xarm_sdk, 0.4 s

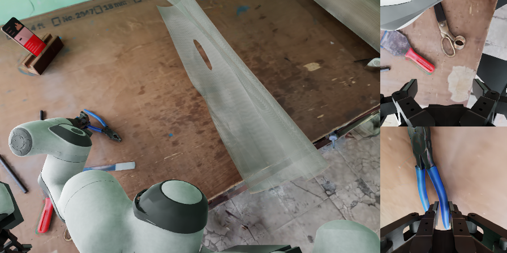R 671 185 31, 53 -20 -82, -45 76 -47, 14. L 316 311 197, -1 0 -100, -93 -35 1, 85. Camera 167 -65 812, 43 -15 -89, -30 -95 1
right.set_servo_cartesian([671.1, 185.0, 31.2, -150.2, 18.4, -139.4])
right.set_gripper_position(144)
left.set_servo_cartesian([316.0, 310.9, 197.1, 179.7, 0.1, -69.2])
left.set_gripper_position(845)

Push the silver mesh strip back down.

right.set_servo_cartesian([670.7, 185.6, 37.9, -149.8, 18.7, -138.8])
right.set_gripper_position(272)
left.set_servo_cartesian([316.1, 310.9, 197.1, 179.6, 0.1, -69.3])
left.set_gripper_position(846)
